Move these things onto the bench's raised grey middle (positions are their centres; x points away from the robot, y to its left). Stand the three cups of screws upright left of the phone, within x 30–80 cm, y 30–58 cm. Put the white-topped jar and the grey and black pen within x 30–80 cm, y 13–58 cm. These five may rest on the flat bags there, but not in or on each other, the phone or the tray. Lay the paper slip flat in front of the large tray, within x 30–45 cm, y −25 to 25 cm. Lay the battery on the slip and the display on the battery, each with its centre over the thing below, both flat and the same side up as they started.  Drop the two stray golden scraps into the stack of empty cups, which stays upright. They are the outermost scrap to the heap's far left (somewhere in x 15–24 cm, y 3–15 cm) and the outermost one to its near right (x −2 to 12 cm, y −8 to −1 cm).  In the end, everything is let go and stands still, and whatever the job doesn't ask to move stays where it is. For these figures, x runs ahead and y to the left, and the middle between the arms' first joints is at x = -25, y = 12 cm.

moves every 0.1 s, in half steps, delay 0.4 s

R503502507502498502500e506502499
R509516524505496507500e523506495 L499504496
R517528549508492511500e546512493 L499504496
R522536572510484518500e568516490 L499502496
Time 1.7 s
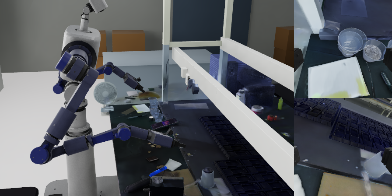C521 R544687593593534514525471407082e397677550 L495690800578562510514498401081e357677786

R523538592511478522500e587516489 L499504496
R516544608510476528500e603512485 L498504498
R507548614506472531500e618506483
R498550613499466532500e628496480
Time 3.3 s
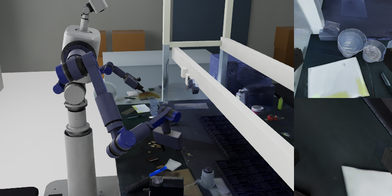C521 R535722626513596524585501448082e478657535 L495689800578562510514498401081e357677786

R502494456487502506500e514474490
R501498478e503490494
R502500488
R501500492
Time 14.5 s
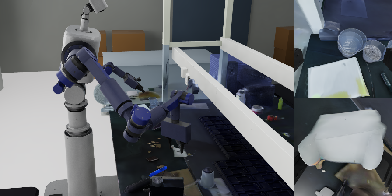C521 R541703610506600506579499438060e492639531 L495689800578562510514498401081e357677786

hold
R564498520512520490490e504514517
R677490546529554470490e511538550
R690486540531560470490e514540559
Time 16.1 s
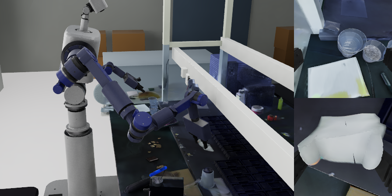C521 R572700616527595517554500416060e495645540 L495689800578562510514498401081e357677786

R500514500
R500512500
R498516498
R496520497
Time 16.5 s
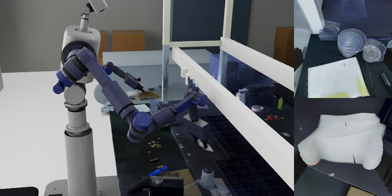C521 R571702616526595517554501416060e494645540 L495689800578562510514498401081e357677786

R494520497
R495518495
R495520495
R494520497
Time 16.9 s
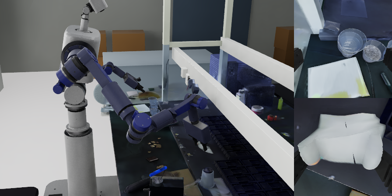C521 R571705616526595518554501416060e493647540 L495690800578562510514498401081e357677786

R492520497
R493520495
R495520495500500500504
R495518495
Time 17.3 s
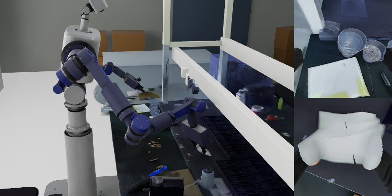C521 R570709616526595518554501416060e492648540 L495690800578562510514498401081e357677786

R495518495498500500490
R494520497
R494520497500500500504
R495520495
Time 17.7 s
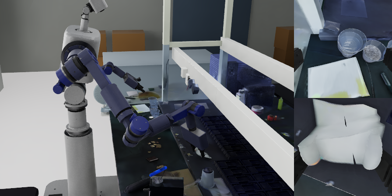C521 R569713616526595518554501416060e490649539 L495690800578562510514498401081e357677786

R496514497500500500490
R498506500
R498504500500500498504
R498504498
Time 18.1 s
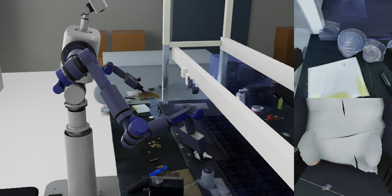C521 R567717615526595517554501416060e488650539 L495690800578562510514498401081e357677786

R498504498500500500516
R500502500500500500516
R500500500500500500509
hold
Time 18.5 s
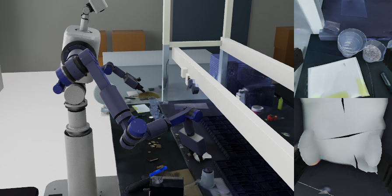C521 R567719614527595517554500416060e488651538 L495690800578562510514498401081e357677786

hold
hold
R497482495
R491464495
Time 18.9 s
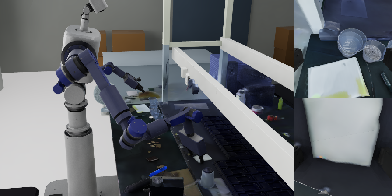C521 R567719614527595517554500416075e487651538 L495690800578562510514498401081e357677786

R457454506497500504478
R427446517497502506478
R456468512500500502488
R490492501
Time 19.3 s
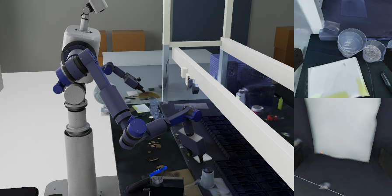C521 R566717613527595517554500416075e487650537 L495690800578562510514498401081e357677786

hold
hold
hold
R473514508498500502500e493510503
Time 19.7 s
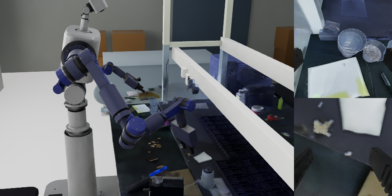C521 R556709616525596516553501415055e487648534 L495690800578562510514498401081e357677786

R405544526493500505500e473532506
R336564543491500507500e448552507
R304560552495500507500e432560506
R315538548e433554504
R379516529502500502500e453534503
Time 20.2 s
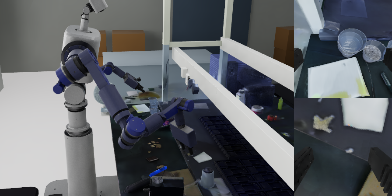C521 R551711616524596514553499415054e485650534 L495690800578562510514498401081e357677786

R450506511e480514499
R492502503
hold
hold
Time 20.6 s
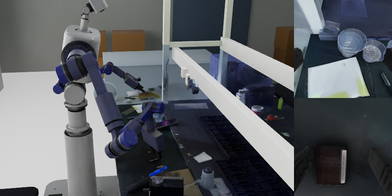C521 R514721626520597512553500415054e474660535 L495690800578562510514498401081e357677786

hold
R503504496500502500500
R503510492500504500500
R505512493500504500500
R505512493500504500500
R503508494
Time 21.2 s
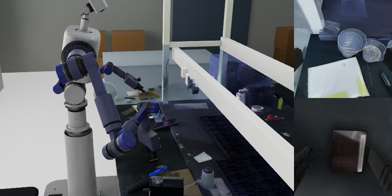C521 R510722627519597512553500415054e471662536 L495690800578562510514498401081e357677786

R500506498
R500508500
R500510500
R500510500
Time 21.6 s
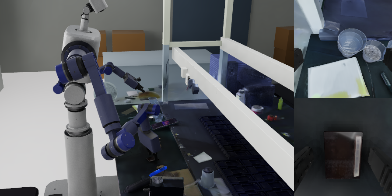C521 R511724626520597512551500414054e470662535 L495690800578562510514498401081e357677786

R500506500
R500502500500500500480
R500500500500500500480
R498500500500500500490
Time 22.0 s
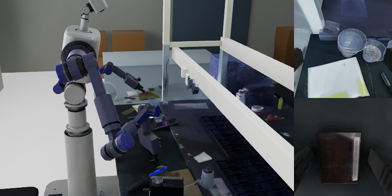C521 R512725626520597512550500413054e470662535 L495690800578562510514498401081e357677786

R500500500500500500495
R500500500500500500495
R500500500500500500495
R500482500500500500505
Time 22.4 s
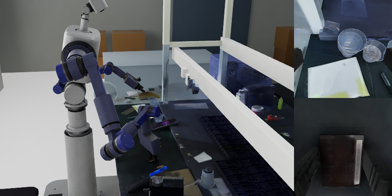C521 R512726625520597512550500413039e470662535 L495690800578562510514498401081e357677786

R500464500
R500476500
R502494500
hold
hold
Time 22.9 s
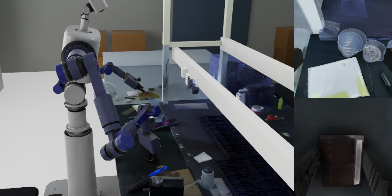C521 R511723626520597512550500414039e470662535 L495690800578562510514498401081e357677786

R516498500e501502504
R558494503499500494500e509510522
R609488504498502490500e516518541
R643480501496504489500e523524562
R662474496496504489500e527524575
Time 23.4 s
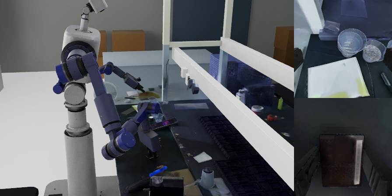C521 R513722625520597511550500413039e472663537 L495690800578562510514498401081e357677786

R661472489499504494500e530522585
R643476479500504500500e530518587
R618482479501502506500e529512589
R591494483504502511500e528508585
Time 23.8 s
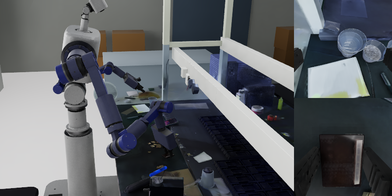C521 R537719625527596509549494413039e475665545 L495690800578562510514498401081e357677786

R562500489506500511500e522502572
R535506495507498509500e514500553
R518504499505500507500e507500531
R506502499e504498513
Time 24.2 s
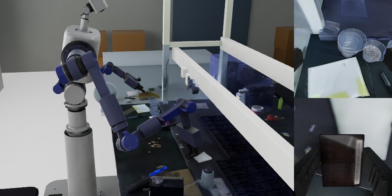C521 R566715621526596508549494413039e481669563 L495690800578562510514498401081e357677786

hold
hold
hold
hold
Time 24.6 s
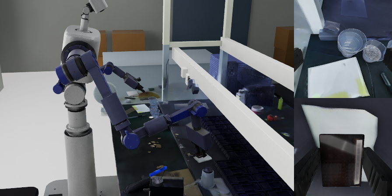C521 R573716619520597511549500413039e484669573 L495690800578562510514498401081e357677786

R502510500
R502520500
R500516500
R498510500
R500506500500500500514
R500502500500500500511
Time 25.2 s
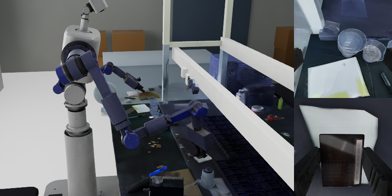C521 R574717619520597511549500413039e484669573 L495690800578562510514498401081e357677786

hold
hold
hold
hold
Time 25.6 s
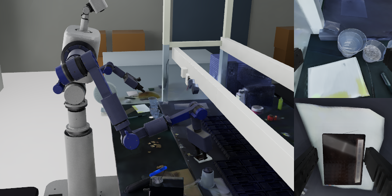C521 R574718619520597512549500413051e484670573 L495690800578562510514498401081e357677786

R496482497
R492464497
R462454480500484500500
R432446466500468500500
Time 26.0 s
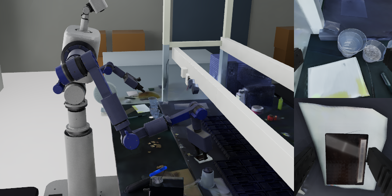C521 R574718619520597512549500413051e484670573 L495690800578562510514498401081e357677786

R455470473498480500500
R491496491
hold
hold
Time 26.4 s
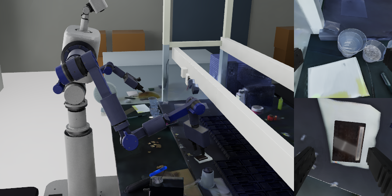C521 R568710617519597513557500418051e483670570 L495690800578562510514498401081e357677786

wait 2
R497502493500496500500e496500489
R488506474499486496500e486498458
R475514452495472491500e472492419
R457520433492458489500e460482387
R434522424489446490500e449466363
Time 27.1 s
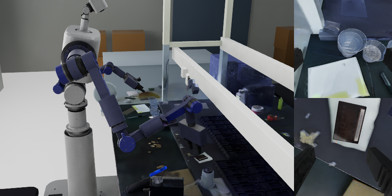C521 R564708614518597514562499421051e480670561 L495690800578562510514498401081e357677786

R408520424489440494500e445444352
R383520432490436501500e441426354
R364518437491432505500e443406362
R351514442495436509500e447396379
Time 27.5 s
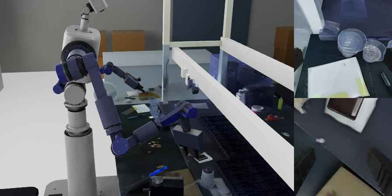C521 R555712602522596515583490445051e472665541 L495690800578562510514498401081e357677786

R351504452496444514500e458392401
R368498460498454516500e473400425
R395496468498466514500e481422449
R438498483499482508500e488454472
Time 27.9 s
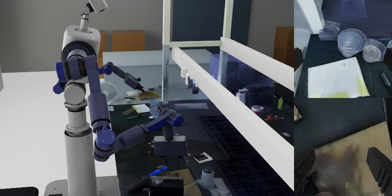C521 R531715591513597518599489487051e462651516 L495690800578562510514498401081e357677786

R477500493500494502500e494482489
R496500497
hold
hold
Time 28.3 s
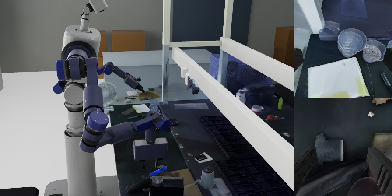C521 R506714585498598519598498518051e456633502 L495690800578562510514498401081e357677786

hold
R500502500
R500506502
R500508502
R500508502
R500506500
R500506500
R500508502
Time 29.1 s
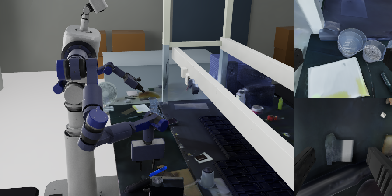C521 R504715584497598519598499520051e456631500 L495690800578562510514498401081e357677786

R500508502
R500508502
R500506500
R500506500
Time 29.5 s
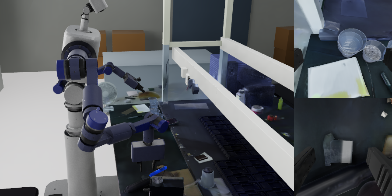C521 R504716585497598519598499520051e455632501 L495690800578562510514498401081e357677786

R502508502
R502508502
R500508500
R500506500
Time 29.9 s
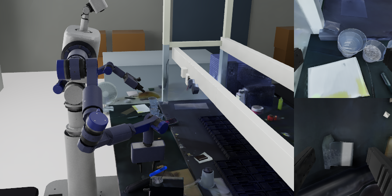C521 R504718585497598519598499520051e455634501 L495690800578562510514498401081e357677786

R500506502
R500508502
R500508502
R500508502
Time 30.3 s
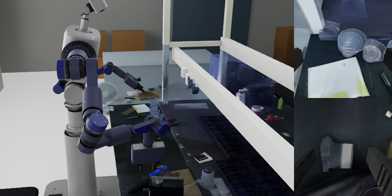C521 R504719585497598519598499520051e455635502 L495690800578562510514498401081e357677786

R500508500
R500506500
R500506502
R500508502
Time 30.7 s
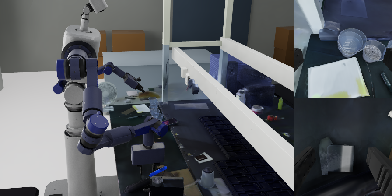C521 R504721585497598519598499520051e454636503 L495690800578562510514498401081e357677786

R500508502
R500506502
R500508500
R500508500
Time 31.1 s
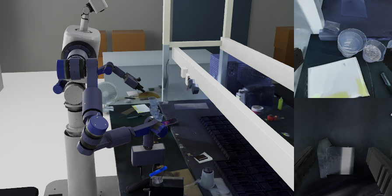C521 R504722586497598519598499520051e454637503 L495690800578562510514498401081e357677786

R500508502
R500508502
R500506502
R502506500
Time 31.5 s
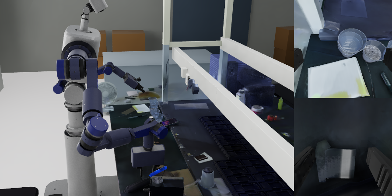C521 R504724586497598519598499520051e454638504 L495690800578562510514498401081e357677786

R500506500
R500504500
R500504500
R500506500
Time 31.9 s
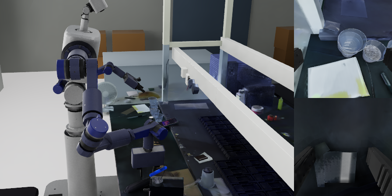C521 R504725586497598519598499520051e454639504 L495690800578562510514498401081e357677786

R500506500
R500500500
hold
hold
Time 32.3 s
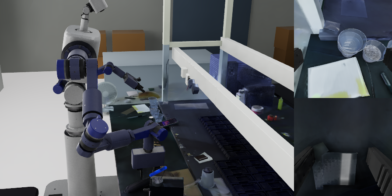C521 R504726586497598519598499520051e453640504 L495690800578562510514498401081e357677786

R500498500
R500496498
R498498498
R500500500500500500477
R500502500500500500477
R500500500500500500488
R500500500500500500493
R500500500500500500493
